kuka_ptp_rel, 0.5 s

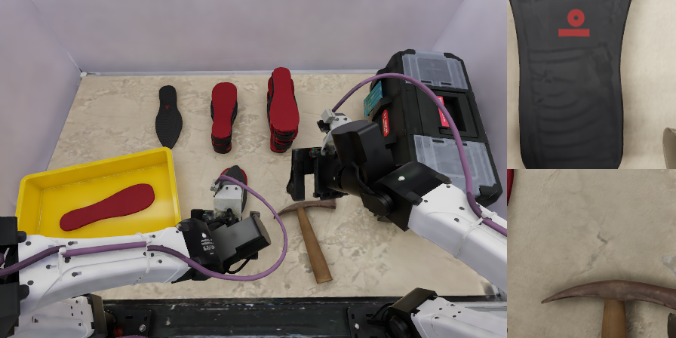R joints 30 71 48 -25 -1 21, 272 -132 136, 56 34 -75, 24 -94 -25, 90. L joints -67 92 48 -27 -33 -58, 181 50 35, 59 -4 -81, -5 -100 1, 89. Camera 0 -7 694, 49 -1 -87, -1 -100 0

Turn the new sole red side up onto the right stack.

R: PTP_REL {A1 -7.50, A2 -0.75, A3 1.58, A4 5.91, A5 -13.71, A6 1.49}
R: GRIP(90.4)
L: PTP_REL {A1 0.28, A2 -0.12, A3 0.12, A4 -0.10, A5 0.38, A6 0.23}
L: GRIP(90.1)
